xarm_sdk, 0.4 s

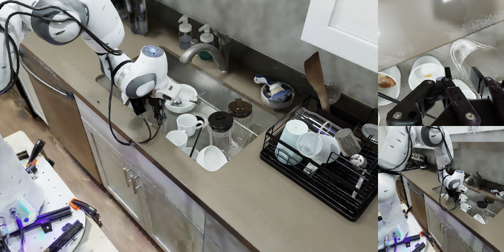R 550 30 -24, 6 12 -99, 33 93 13, 34. Camera 17 -743 887, 47 52 -72, 73 -68 -1
arm.set_servo_cartesian([550.3, 30.2, -24.3, 172.5, 1.0, 160.1])
arm.set_gripper_position(329)

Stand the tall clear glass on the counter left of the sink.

arm.set_servo_cartesian([558.8, 30.8, -25.2, 170.8, 1.3, 160.2])
arm.set_gripper_position(331)
